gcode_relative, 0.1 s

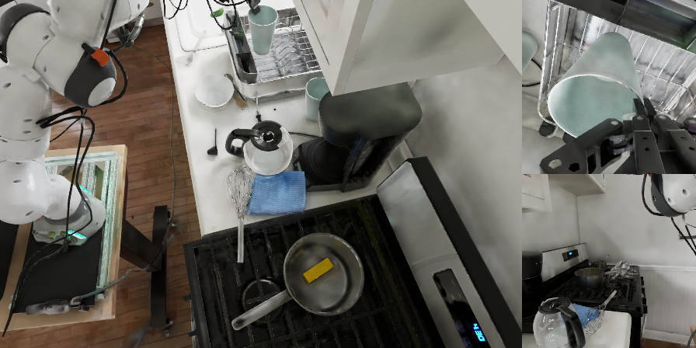R 606 478 274, 33 4 -94, -46 88 -12, 4. Camera 536 -408 958, 4 44 -90, 99 -10 0

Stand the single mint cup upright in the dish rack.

G91 G1 X2.0 Y3.9 Z-11.6 A0.0 B0.0 C1.6 S0.0
